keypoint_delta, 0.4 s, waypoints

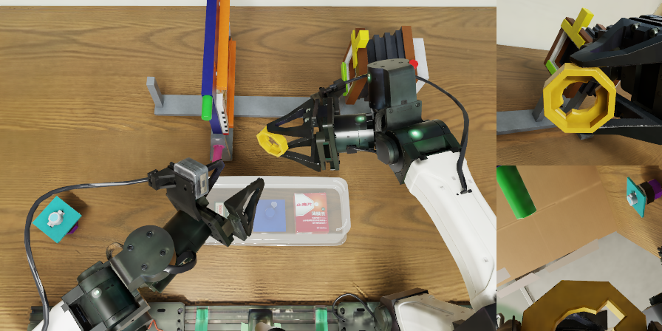R 53 611 256, -96 29 3, 26 89 -37, 50. L -12 590 187, 62 12 78, 73 -46 -51, 75. Camera 890, 1 94 33, 100 -1 0

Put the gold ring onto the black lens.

R500499500503513495497491505 L507508507499508500505500496
